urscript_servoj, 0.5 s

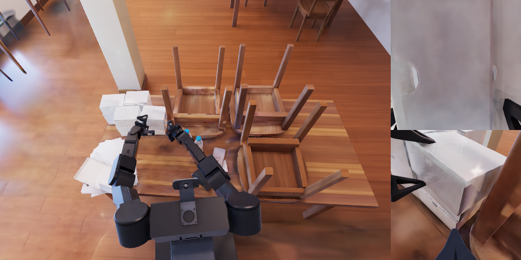R joints -41 -7 31 -55 -11 10 26, 632 112 192, 74 57 -37, 63 -77 9, 0. L joints 51 -21 -36 37 -56 -5 22, 718 259 171, 87 -39 -29, -27 12 -96, 93. Camera -180 -24 1324, 57 -3 -82, -8 -100 -2
servoj([-0.7236, -0.1207, 0.5411, -0.9647, -0.1896, 0.1662, 0.4469]) # right
rq_move(255) # right
servoj([0.8868, -0.3589, -0.6337, 0.6376, -0.9808, -0.0929, 0.3842]) # left
rq_move(18) # left

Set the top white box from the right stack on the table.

servoj([0.8806, -0.3807, -0.6224, 0.6464, -0.9723, -0.0825, 0.3885]) # left
